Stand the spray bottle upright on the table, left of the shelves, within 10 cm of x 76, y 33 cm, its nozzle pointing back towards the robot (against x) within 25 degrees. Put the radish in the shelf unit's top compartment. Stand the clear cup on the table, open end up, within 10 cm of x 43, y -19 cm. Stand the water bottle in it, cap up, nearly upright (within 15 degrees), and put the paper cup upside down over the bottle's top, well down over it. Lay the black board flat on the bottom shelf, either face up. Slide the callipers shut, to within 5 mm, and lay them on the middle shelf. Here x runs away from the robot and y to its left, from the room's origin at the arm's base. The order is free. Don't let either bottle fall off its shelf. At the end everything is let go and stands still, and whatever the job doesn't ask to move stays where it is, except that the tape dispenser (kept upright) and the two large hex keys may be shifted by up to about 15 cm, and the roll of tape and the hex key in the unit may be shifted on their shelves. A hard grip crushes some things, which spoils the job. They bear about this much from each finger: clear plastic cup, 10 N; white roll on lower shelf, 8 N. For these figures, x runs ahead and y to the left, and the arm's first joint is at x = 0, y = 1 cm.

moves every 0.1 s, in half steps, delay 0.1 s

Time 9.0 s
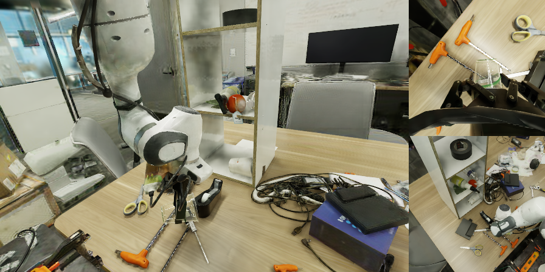C525 R469624370480598496481501598073e451462322

R497508505
R497508505
R497506505
R500506506
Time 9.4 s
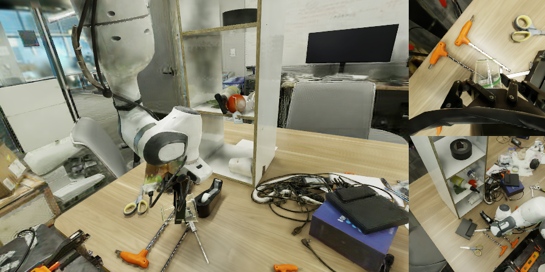C525 R468624370480598495482501598073e452462322

R502504506
R502504506
R504502505
R504502505
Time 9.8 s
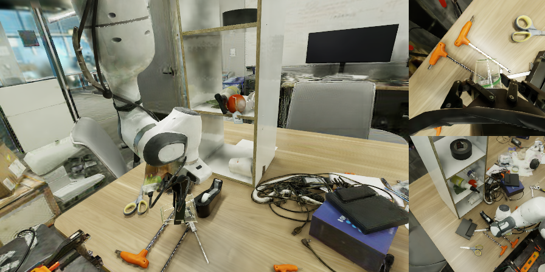C525 R468625370479598495482501598073e452462322

R503502503
hold
hold
hold
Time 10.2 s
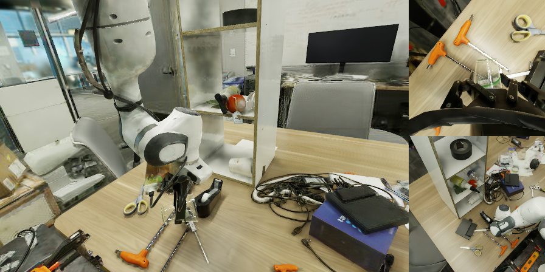C525 R468625371479598496482501598073e451462323

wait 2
R517494487493508489500
R534488474484516479500
R540478472477522469500
R537464477474524464500
R530448488474524459500
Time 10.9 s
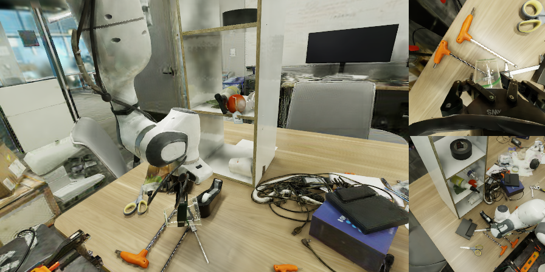C525 R473625368488599489489510599073e446462326

R523438492475524461500
R519434487477524461500
R524434481476524459500
R533440470478522456500
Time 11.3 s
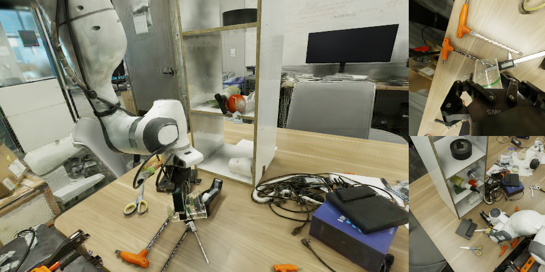C525 R477619368507597477504522597073e431460331

R541446460480522456500
R554458446482520455500
R564468431484518455500
R572482420486516456500
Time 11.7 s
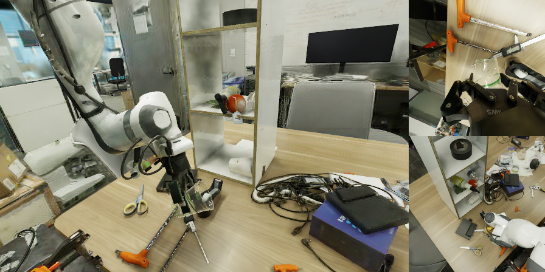C525 R483612364526591467520528594073e418460333

R572492416488514458500
R565498426492510463500
R564504431494508464500
R567508432497508466500
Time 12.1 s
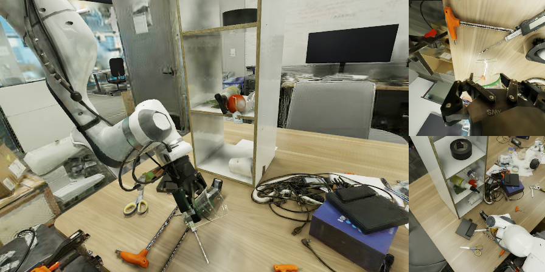C525 R494611352542581459535528590073e408466337

R572508429497506466500
R574512428499506465500
R575514426500506463500
R576516428500504463500
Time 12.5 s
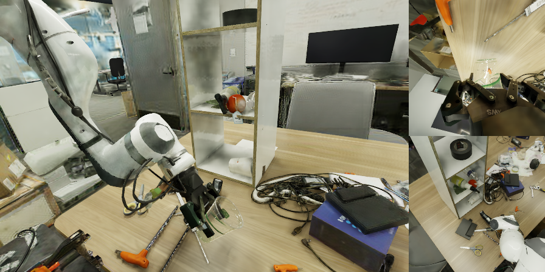C525 R503612343551574456542523587073e403475342

R554510448499502473500
R555510450500502471500
R559512449504504468500
R559512449506506467500
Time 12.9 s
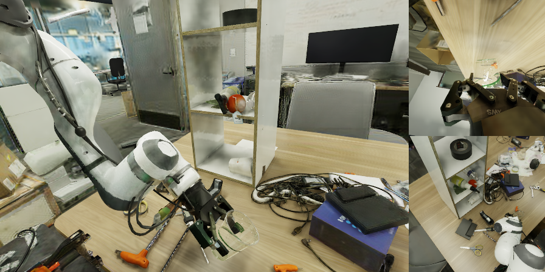C525 R511616334560565454548517586073e398488347

R563520443506508461500
R565526443506508455500
R555532458508508454500
R543538474507506457500
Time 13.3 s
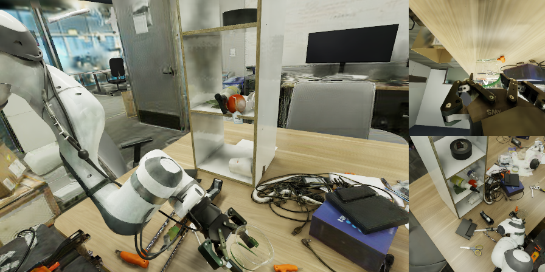C525 R519619325567556451556506583073e394503350

R528542490506502467500
R518542499504500478500
R513540503503500489500
R507536502
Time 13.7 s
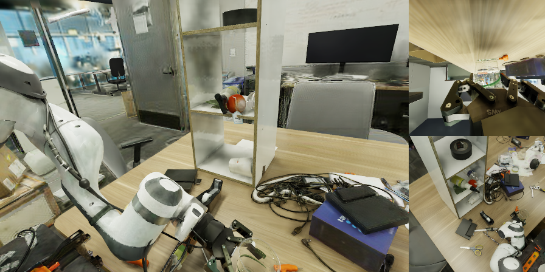C525 R522625322575546452556495583073e389521349

R504526501
R502516499
R499508498
R494506500
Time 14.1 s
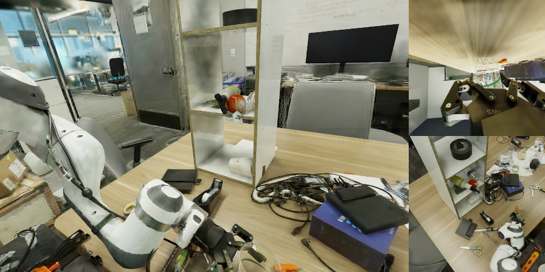C525 R523629323576544453555493583073e388526348

R486506502
R483508505
R481506505e501482502
R477506506e499480502
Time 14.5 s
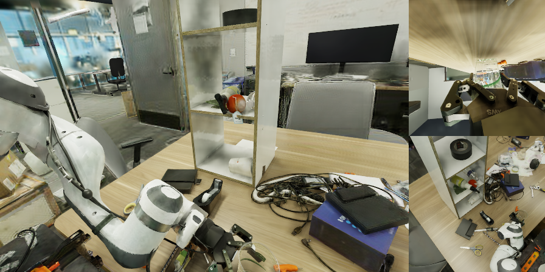C525 R523630323576545453556492583073e388526348

R474508509
R474508509
R475508507
R478506504
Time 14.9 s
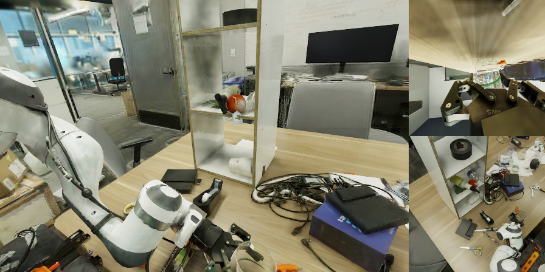C525 R522630324576544453556492583073e387526348

R482506501
R484504500
R485502498
R491500496
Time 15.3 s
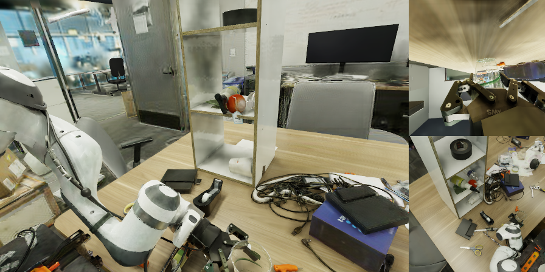C525 R520631325576544453556492583073e387526348

R496498495
R500498494
R502496493
R503498495
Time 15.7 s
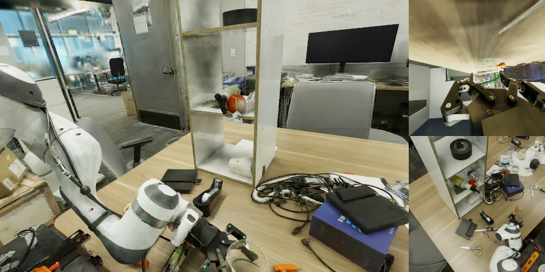C525 R519631325575545452557493582073e387524348

R501498498
hold
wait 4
R500496500498498499507
R500496500498498499507
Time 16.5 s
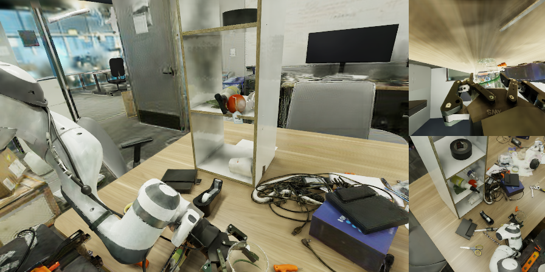C525 R519631325575545451557493582074e388524348

R500496500498498499505
hold
hold
hold
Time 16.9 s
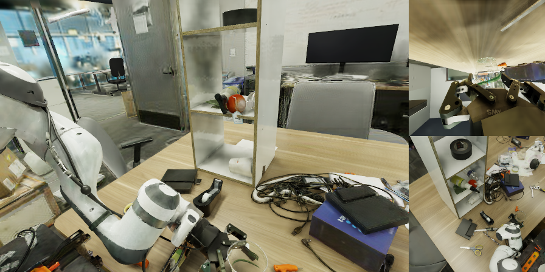C525 R519631324575545452557493582080e388524348

hold
hold
R504500501
R504500501
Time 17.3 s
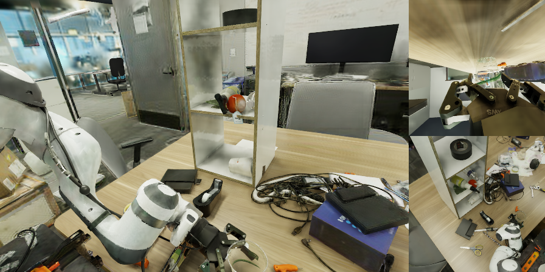C525 R519631324575545452557494582080e387524348

R481488515
R458474530
R455472533
R438462540502500501500
R430456540504502505500
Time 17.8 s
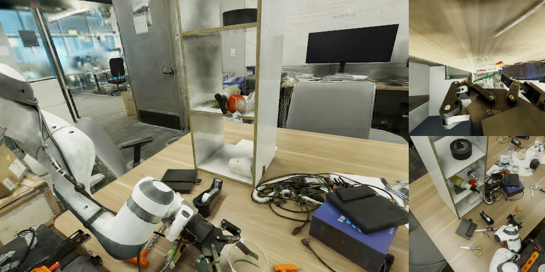C525 R515629328577543452555494583080e383522346

R442462530505504505500
R445466527509504518474
R449468526515502531474
R453466525520502542477
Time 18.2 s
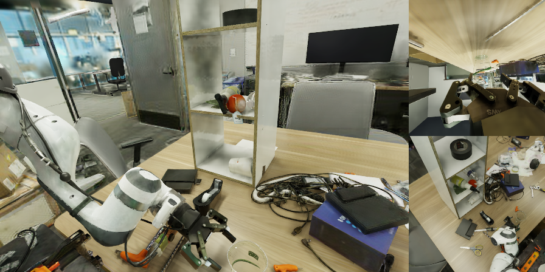C525 R507624334576545453555494583073e378513344

R453466532527502553486
R455464533530504558495
R456462537533506561500
R460458544538508562500
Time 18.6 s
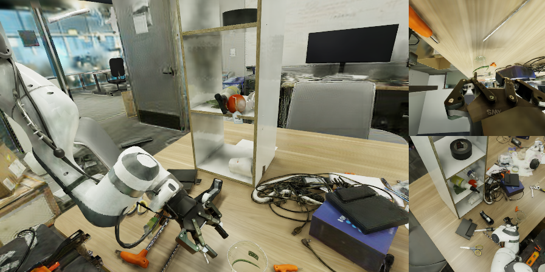C525 R502619337566562458555498583054e385495344

R462452552541510559500
R466446559544512556500
R465442563546514556500
R467438569547516551500
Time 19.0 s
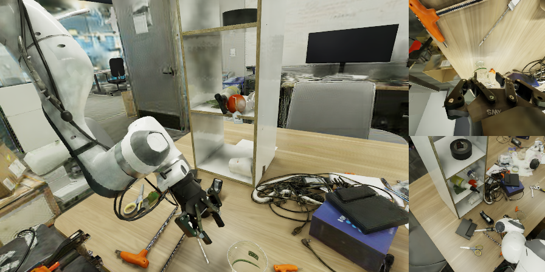C525 R499613342546582465560500580054e405471339

R472432572549518549500
R480424572548520545500
R486418572548522541500
R493414574549524536500
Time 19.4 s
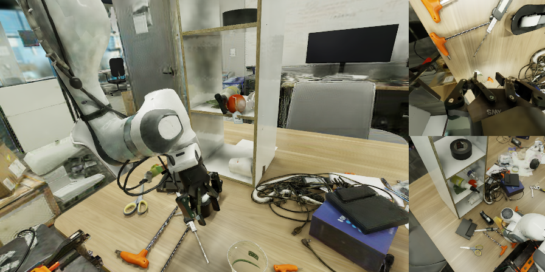C525 R496606351524595481566498575054e425453324

R500412577548526532500
R504414576547526529500
R510418576546528525500
R514422573545526521500
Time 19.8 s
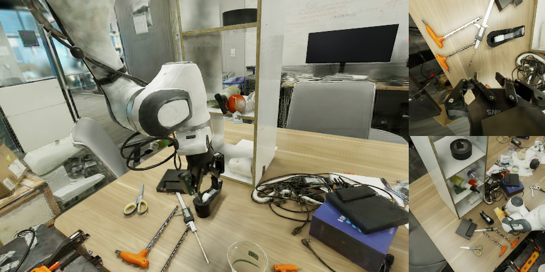C525 R495595361507600502575493565054e434445309

R517428570545526519500
R518432568543526515500
R520436565543526513500
R521438563542524511500
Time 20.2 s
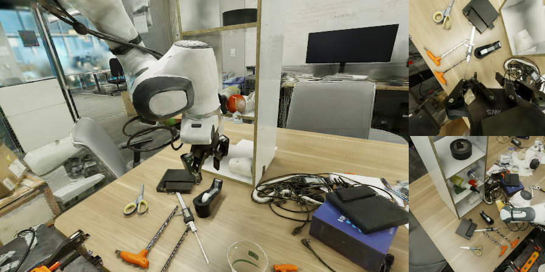C525 R496585372500597524583487554054e436442302

R523440560542522509500
R523444556541522507500
R525446555541522507500
R525450553541520505500
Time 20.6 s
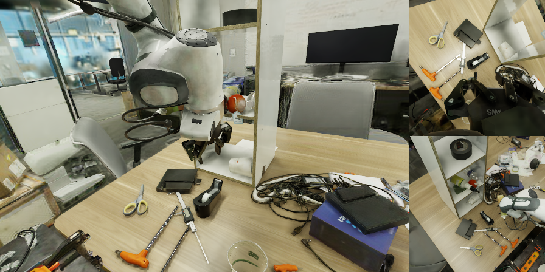C525 R498577380499590543589481542054e435440299

R526452551541520505500
R528454550540520504500
R530454548540520502500
R530456548542520501500
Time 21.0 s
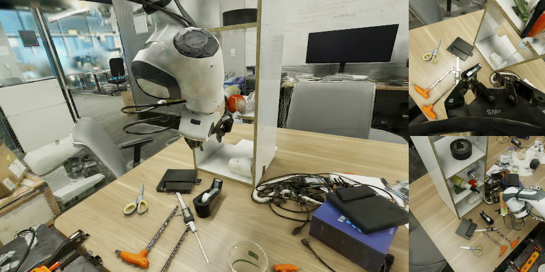C525 R499570388501580560592475531054e435440298

R532458547542520501500
R532458547545520498500
R533460547547520498500
R535462546548520495500
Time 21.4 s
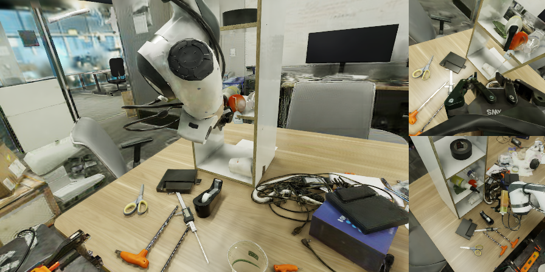C525 R501563397506565576593470519054e436440298

R539466543550520495500
R540474539550520495500
R539484535550518495500
R535496530550516493500
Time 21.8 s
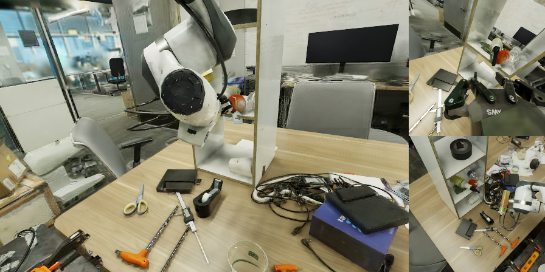C525 R503554406512541590593463504054e438441298

R533502524546516494500
R532512512532514495500
R531516508530514496500
R529514509528512497500
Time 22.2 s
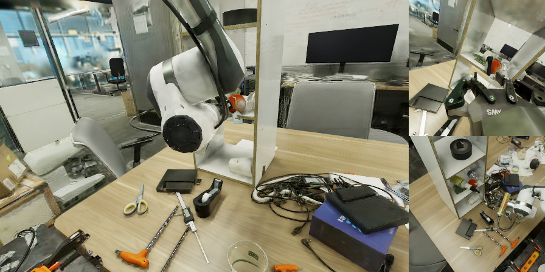C525 R504551412516518597591460492054e442443301

R529514507528512497500
R527520501520512499500e545530519
R529524500520512499500e549534520
R530520502522510498500
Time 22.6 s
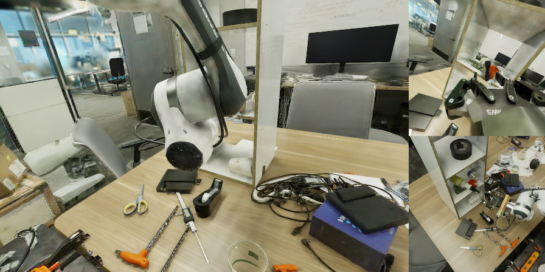C525 R505549414518503598589458485054e446447305

R529520507524510498500
R527524509522510498500
R527528507515510502500
R528530505507510504500
